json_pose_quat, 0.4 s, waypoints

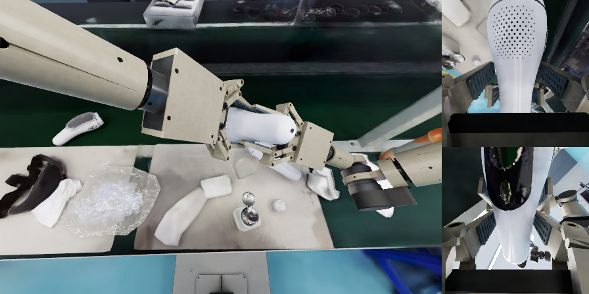R 530 -53 315, 5 88 46, -84 28 -46, 52. L 551 -44 283, 31 -58 -75, 85 -19 49, 66. Base. Head 0 63. Camera 383 0 526, 45 0 -89, -1 -100 0
{"right": {"position": [0.530, -0.053, 0.315], "rotation": [0.756, -0.444, 0.266, 0.401], "gripper": 0.052}, "left": {"position": [0.551, -0.044, 0.283], "rotation": [0.348, 0.769, 0.535, -0.041], "gripper": 0.066}, "base": [0.000, 0.000, 0.000], "head": [-0.001, 1.099]}

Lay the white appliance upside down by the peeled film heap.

{"right": {"position": [0.530, -0.052, 0.312], "rotation": [0.764, -0.420, 0.259, 0.415], "gripper": 0.046}, "left": {"position": [0.550, -0.041, 0.281], "rotation": [0.321, 0.777, 0.541, -0.033], "gripper": 0.025}}
